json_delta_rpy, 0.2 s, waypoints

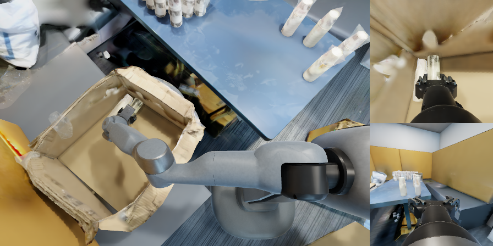R 305 -441 444, 89 39 -25, 41 -91 2, 103. L 355 769 38, 52 5 -85, -51 -78 -36, 51. Camera -23 470 1091, 28 0 -96, -1 -100 0

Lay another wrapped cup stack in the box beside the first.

{"left": {"position": {"x": 1.4, "y": 4.2, "z": -0.9}, "rotation": {"roll": 0.1, "pitch": -0.1, "yaw": 0.0}, "grip": 0.39}}
